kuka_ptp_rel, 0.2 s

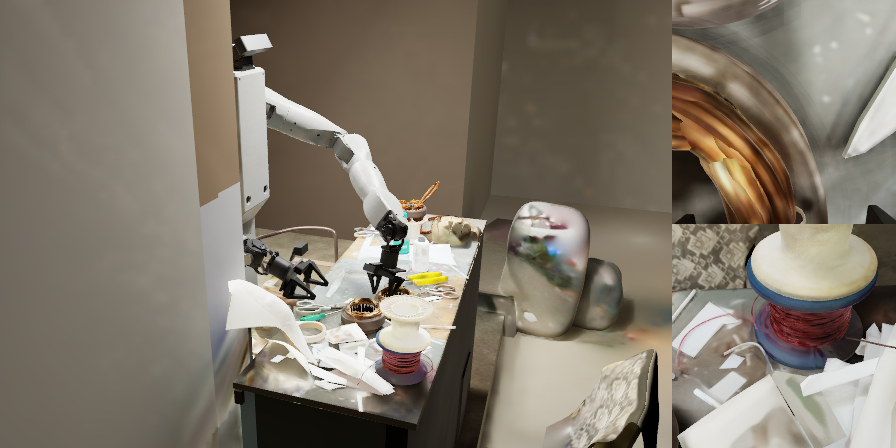R joints 31 -3 -4 125 -5 -25 0, 444 -253 184, 93 -2 -37, -2 -100 -2, 89. L joints 58 34 -91 -80 2 20 58, 547 53 45, -9 -24 -97, -93 38 0, 60. Camera 1002 -1657 928, -32 88 -34, 94 34 0

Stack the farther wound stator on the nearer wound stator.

L: PTP_REL {A1 -1.95, A2 -0.32, A3 2.27, A4 0.77, A5 -2.09, A6 -0.60, A7 0.73}
L: GRIP(20.4)
